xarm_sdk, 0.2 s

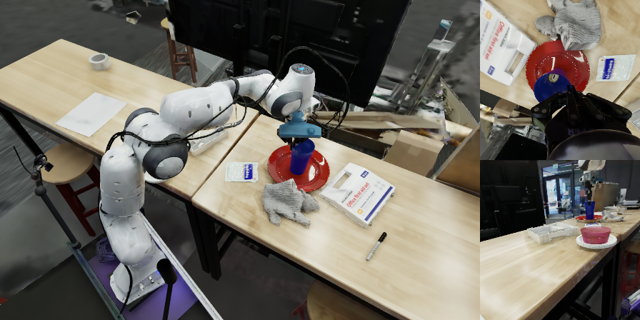R 644 -130 143, 4 -4 -100, -66 75 -6, 5. Camera -23 -547 959, 44 47 -76, 73 -68 0
arm.set_servo_cartesian([643.9, -129.6, 143.1, -176.8, 0.0, -139.0])
arm.set_gripper_position(49)

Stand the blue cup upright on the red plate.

arm.set_servo_cartesian([644.2, -130.4, 142.3, -176.4, -0.2, -139.5])
arm.set_gripper_position(438)
